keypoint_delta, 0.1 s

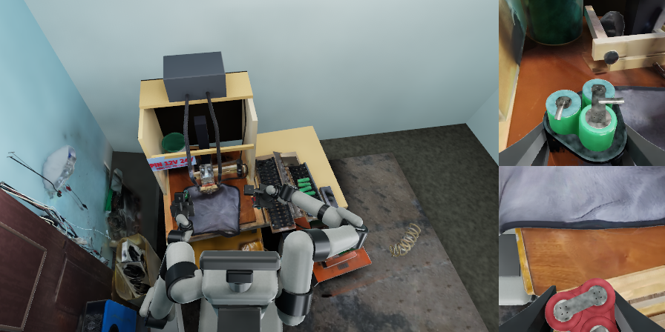R 49 1206 613, -51 86 4, 2 -4 100, 35. L -277 1229 647, -6 32 95, 100 1 6, 45. Camera 1291, 2 83 56, 100 -2 0

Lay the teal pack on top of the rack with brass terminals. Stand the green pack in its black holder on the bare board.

R493477501541519536537520466 L484497554424501495515502495
